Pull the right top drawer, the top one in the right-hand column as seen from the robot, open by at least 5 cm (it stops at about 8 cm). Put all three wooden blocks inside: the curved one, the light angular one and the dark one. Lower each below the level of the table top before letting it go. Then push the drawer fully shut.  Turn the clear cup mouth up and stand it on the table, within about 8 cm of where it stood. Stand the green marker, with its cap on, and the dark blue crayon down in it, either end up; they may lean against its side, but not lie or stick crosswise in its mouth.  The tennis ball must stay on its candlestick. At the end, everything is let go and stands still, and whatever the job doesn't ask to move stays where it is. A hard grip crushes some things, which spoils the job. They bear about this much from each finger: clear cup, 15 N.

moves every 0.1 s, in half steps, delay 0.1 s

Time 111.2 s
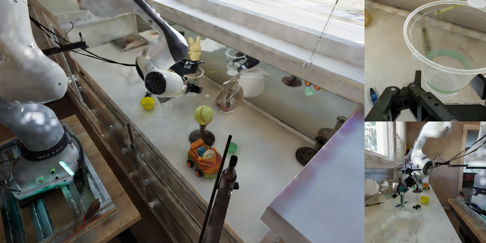C544 R506639455533555577592500461069e402518421

R500494513503494500500
R503494512503494500519
R503494512503494500519
R503496510501496498517
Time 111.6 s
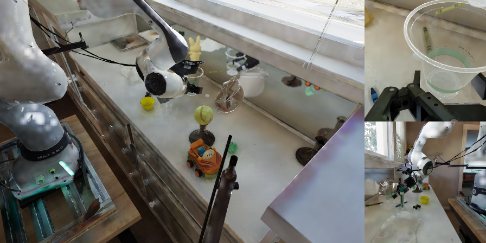C544 R506639455532554577592500461076e402519421

R501498506500496500507
hold
hold
R498504499
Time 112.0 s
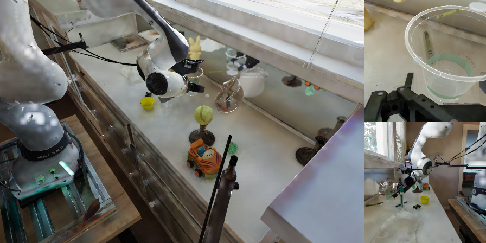C544 R506638456532553578593500462088e403519421

R500504497
hold
hold
hold
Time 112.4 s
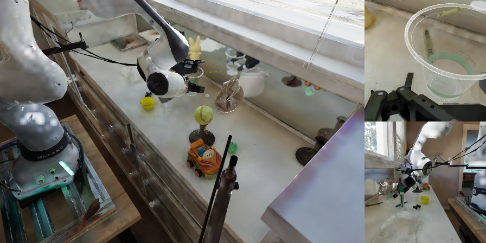C544 R506639456531554578593500463088e403519421

R490486480
R482470458
R473456439
R464442432
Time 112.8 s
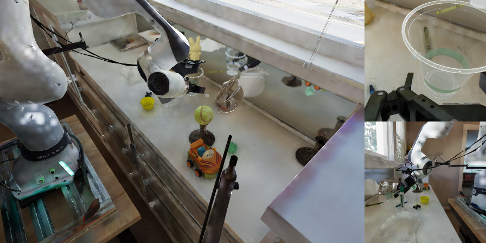C544 R507638453530556577593499464088e403518420

R454428438507502500500
R450420444507502500500
R453402462507502500500
R459392478506502502500e438416383
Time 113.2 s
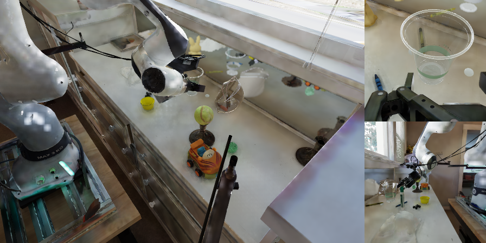C544 R505628443531555577593498464088e399511412

R463384492506502505500e420436401
R467386497504504508500
R470430497501504508500
R474470495498506509500
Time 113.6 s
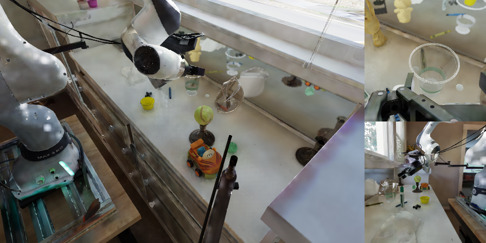C544 R503608443531552579594497465088e389502400

R477502490497506508500
R481516485497506508500
R483516482497506508500
R485516483497506508500
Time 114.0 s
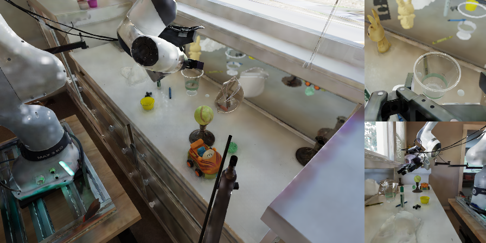C544 R502605443531552580594498465088e385501399

R487512488498506506500
R492508494
R496504499
hold
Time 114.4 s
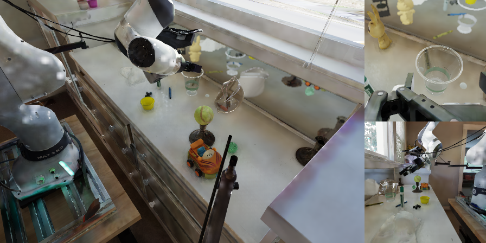C544 R500607442531554578593500463088e384501398

hold
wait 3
R479518501490490497500
R455536503479480494500
R452540504478478493500
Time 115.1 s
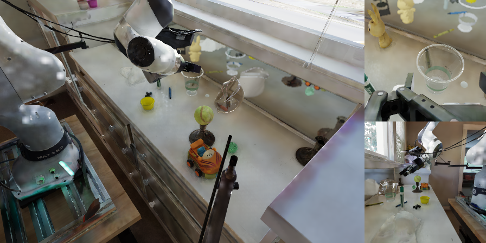C544 R499607442530555578593500464088e383502399

R444550505473474492500
R440560502469470491500
R444566500468466493500
R450566500469466494500
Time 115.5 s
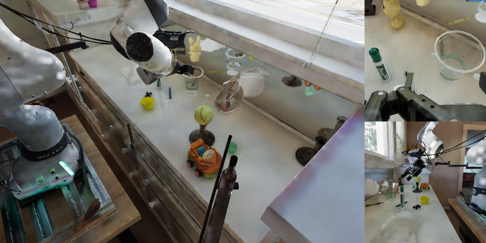C544 R491614443522564574597495475088e380503401

R462566494473464499500
R473562489478466503500e552496504
R487552488485470503500e563492500
R496540495492472504500
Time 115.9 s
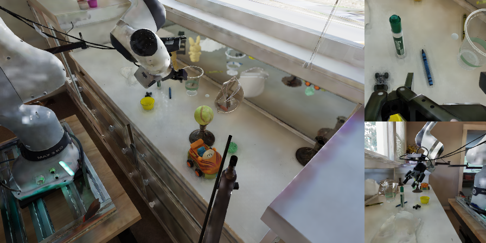C544 R484622442512574566599494489088e379505403

R499530502496474505500
R500524507501474506500
R498518509504476505500
R499514512505478506500
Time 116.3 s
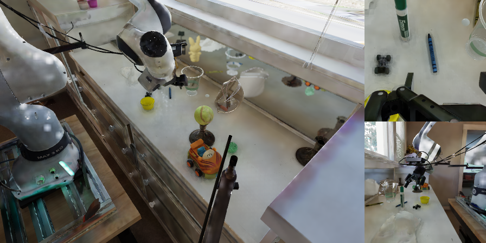C544 R483629438504579561600496499088e386505405

R496512512505478506500
R498510513505478506500
R498506513505480504500
R501500516506484502500
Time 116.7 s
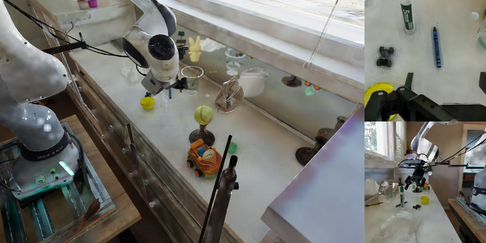C544 R483632437498581559600500504088e391505406

R499494517507486500500
R498492519510486500500
R499492517510488500500
R499492517510488500500
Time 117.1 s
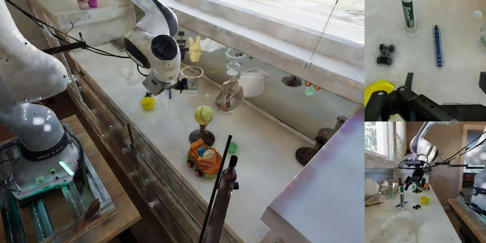C544 R483633437496581558600501506088e392505406

R502492514507490500500
R502492511507494500500
R500494507
R498498503
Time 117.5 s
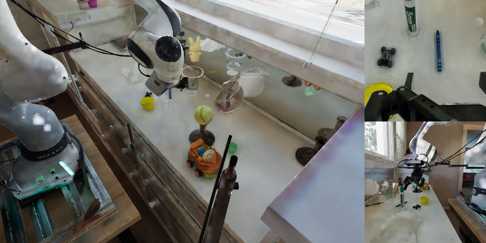C544 R483632439493579561599500511088e394505405

hold
R497504498
R498504496
R498504496
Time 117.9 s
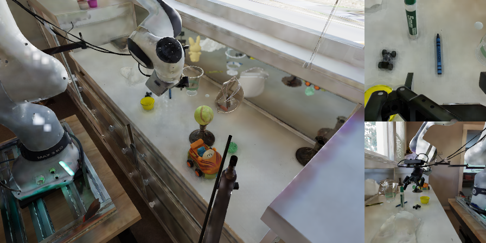C544 R483632440493578562599500511088e395504404

R501504496
R501504496
R501504496
R501504496
R501504496
R501504496
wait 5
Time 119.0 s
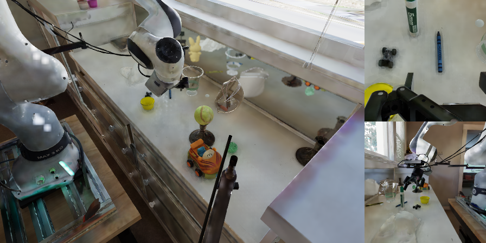C544 R483632439493579561599500511088e395504404

hold
hold
hold
R499516517500502500460
R499536534498502499460
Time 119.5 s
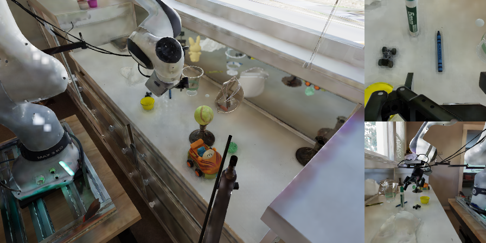C544 R483633439493579561599501511087e395505405

R502546547498502499460
R506546552498502496460
R512540544498502496461
R515534539499502494471
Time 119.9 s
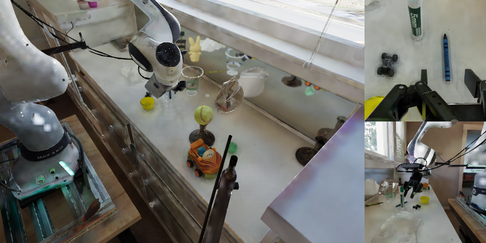C544 R480639445491579561599503511050e397507409

R518528526501502496481
R520522520501502496491
R519510515
R518500513504500495500
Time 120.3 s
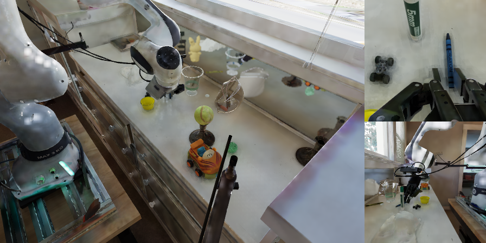C544 R480645447491580559599503510026e397511414

R516494515505500494500
R513492515506500495500
R512496514506500495500
R513500512505500496500
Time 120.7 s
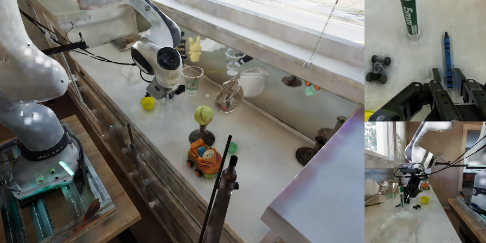C544 R481645448492580559599502510026e398512415

R510504510
R508508509
R505508506
R504508505
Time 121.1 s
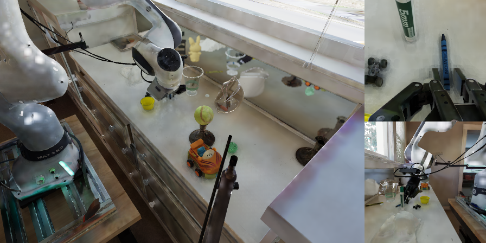C544 R482645448493579560600502509026e398512415

R502508504500498497474
R502508504500498497474
R502508504500498497476
R498508503500498497487
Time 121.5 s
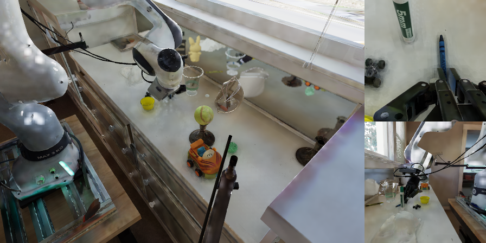C544 R483645449494579561600501509010e399513415

R494508501498498499493
R494506501498498499493
R494506501500500500493
R494506501
